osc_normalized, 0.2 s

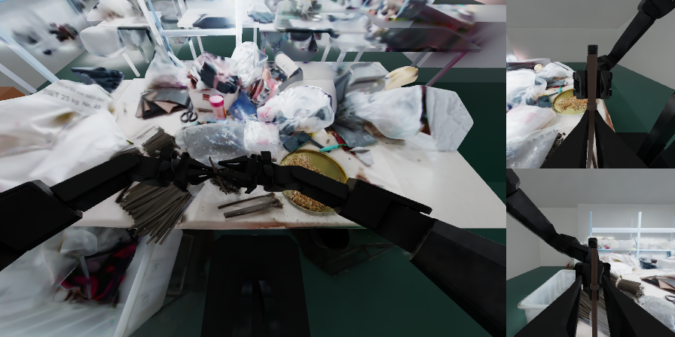R 404 106 305, 0 94 34, 100 0 1, 30. L 408 135 275, 0 -100 0, -100 0 0, 8. Base. Camera 216 24 639, 49 -1 -87, 0 -100 1

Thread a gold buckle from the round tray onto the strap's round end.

[0.003, -0.123, -0.046, -0.026, 0.002, -0.003, 0.38, 0.000, 0.000, 0.000, 0.000, 0.000, 0.000, 1.00, 0.000, 0.000, 0.000]
